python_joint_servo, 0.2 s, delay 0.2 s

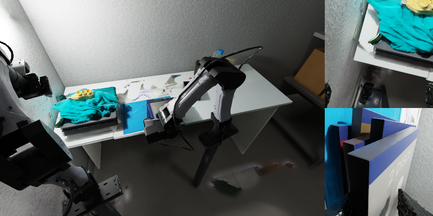R joints 81 102 52 -48 59 6, 185 -83 73, 83 -22 -51, 50 -7 86, 40. L joints 12 77 99 -84 6 10, 275 357 314, 48 1 -88, 1 -100 -1, 94. Camera -275 158 669, 62 -33 -72, -47 -88 0
right.servo_j([1.406, 1.782, 0.911, -0.839, 1.027, 0.101])
right.gripper.move(0.040)
left.servo_j([0.216, 1.337, 1.736, -1.469, 0.100, 0.182])
left.gripper.move(0.094)

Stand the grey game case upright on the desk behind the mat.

right.servo_j([1.378, 1.625, 1.049, -1.017, 1.039, 0.032])
right.gripper.move(0.000)
